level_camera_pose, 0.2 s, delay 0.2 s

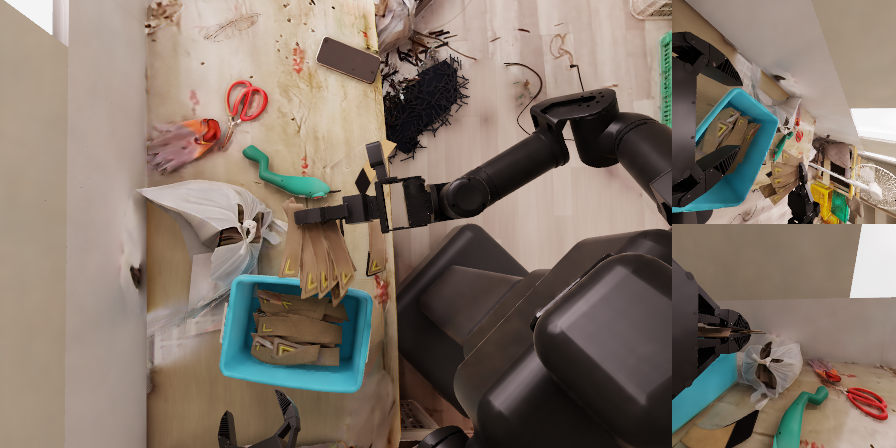R -73 946 55, -97 22 -12, 22 97 5, 5. L -161 897 -284, -32 59 74, 92 0 40, 94. Camera 1190, 0 100 4, 100 0 0
R482736264403522488522597505005 L460724179468559574592500540094

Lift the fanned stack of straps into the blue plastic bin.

R478736252405524479522597511000
